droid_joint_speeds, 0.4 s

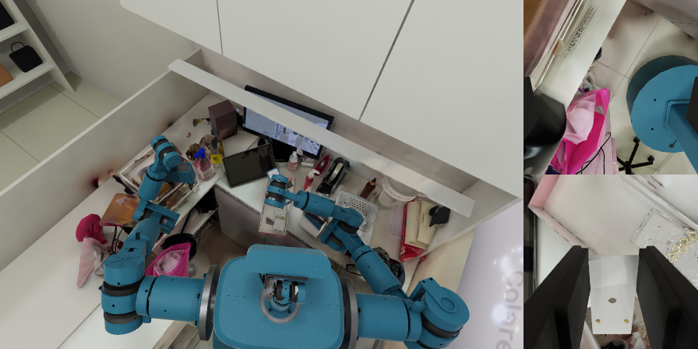R joints 160 -114 21 70 38 -109 -42, 500 -6 195, 36 -5 -93, -81 -50 -29, 22. L joints -132 -79 114 -114 -42 141 -46, 470 405 230, 4 -3 -100, -2 -100 3, 72. Camera -110 48 1288, 53 2 -85, 8 -100 2

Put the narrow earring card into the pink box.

[-0.05, 0.01, -0.39, -0.97, 0.78, 0.81, -0.13, 0.74, 0.00, 0.00, 0.00, 0.00, 0.00, 0.00, 0.00, 0.00]
